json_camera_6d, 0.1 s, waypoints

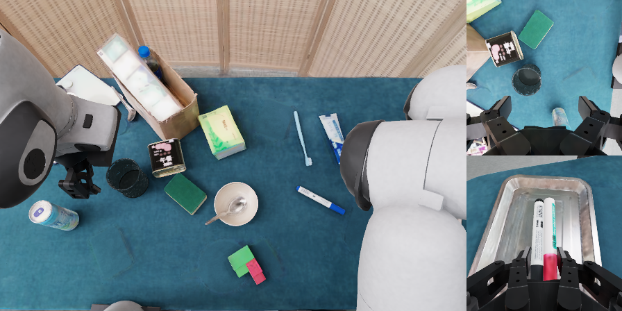R 530 131 811, -15 87 47, -97 -22 9, 33. L -259 22 579, -2 38 92, -4 92 -38, 85. Camera 847, 0 -36 -93
{"right": {"position": [0.530, 0.131, 0.811], "rotation": [-0.184, 0.440, -0.879, -0.971, -0.221, 0.092], "gripper": 0.033}, "left": {"position": [-0.259, 0.022, 0.579], "rotation": [0.999, 0.040, 0.001, -0.036, 0.923, -0.384], "gripper": 0.085}}

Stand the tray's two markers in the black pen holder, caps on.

{"right": {"position": [0.520, 0.133, 0.778], "rotation": [-0.170, 0.430, -0.887, -0.974, -0.211, 0.085], "gripper": 0.000}, "left": {"position": [-0.259, 0.022, 0.579], "rotation": [0.999, 0.040, 0.001, -0.036, 0.923, -0.384], "gripper": 0.085}}
